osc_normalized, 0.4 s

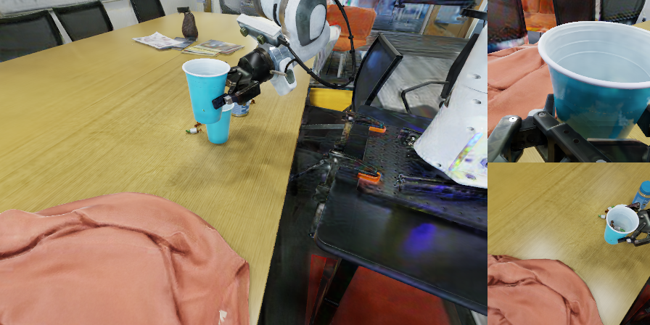R 500 99 209, 49 82 -30, 86 -50 4, 76. Camera 200 568 450, 31 -73 -60, -91 -42 4

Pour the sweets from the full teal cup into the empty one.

[0.135, -0.249, 0.037, -0.113, -0.158, -0.110, -0.75]
